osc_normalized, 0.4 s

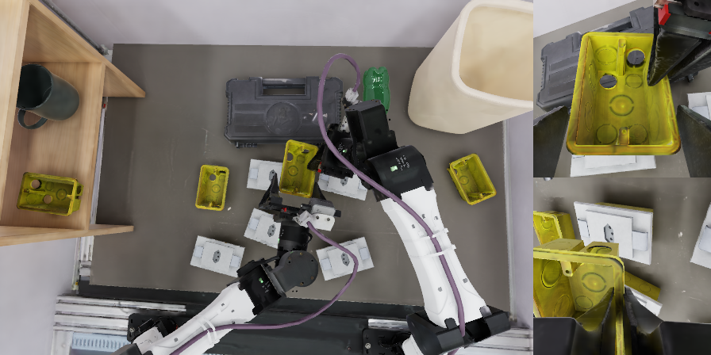R 425 -58 173, 26 46 -85, -14 -85 -51, 6. L 379 -19 192, 98 -11 -15, -15 -95 -27, 88. Camera 314 -1 861, 11 6 -99, 4 -100 -6

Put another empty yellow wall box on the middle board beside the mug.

[-0.006, 0.011, -0.003, 0.000, 0.000, 0.000, 1.00, -0.001, 0.003, 0.003, 0.000, 0.000, 0.000, -1.00]
